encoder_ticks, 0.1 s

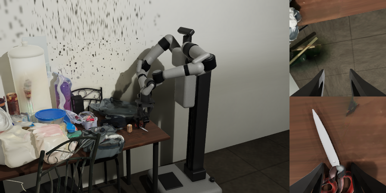R joints -48 3 -85 -82 17 68 -29, 346 66 15, 0 0 -100, 100 1 0, 40. L joints -47 80 -48 -118 -7 20 -74, 410 321 216, 0 0 -100, -100 8 0, 36. Camera 911 1702 867, -32 -88 -34, -94 34 0
1502,2087,1077,1110,2246,2821,1722,40,1518,2963,1498,709,1965,2279,1206,36

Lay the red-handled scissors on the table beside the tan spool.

1485,2097,1083,1080,2260,2840,1720,40,1518,2963,1498,709,1965,2279,1206,37
